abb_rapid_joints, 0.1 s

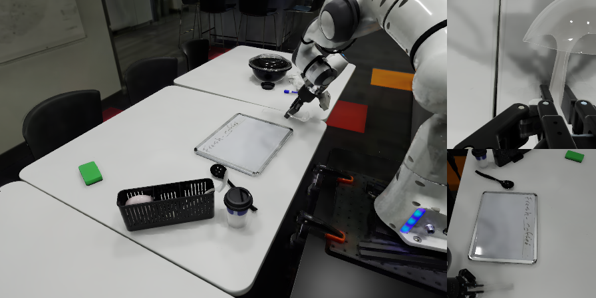R joints -45 68 -20 -79 77 138 -118, 423 -593 15, 50 3 -86, -5 100 0, 15. Camera 205 582 655, 34 -73 -59, -91 -42 0
MoveAbsJ [-44.9,67.6,-19.6,-79.2,77.0,137.7,-118.5], vmax, fine, tool0;
g_MoveTo 15.3;

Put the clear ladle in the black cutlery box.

MoveAbsJ [-42.9,62.8,-21.1,-83.8,75.5,137.1,-116.9], vmax, fine, tool0;
g_MoveTo 0.0;
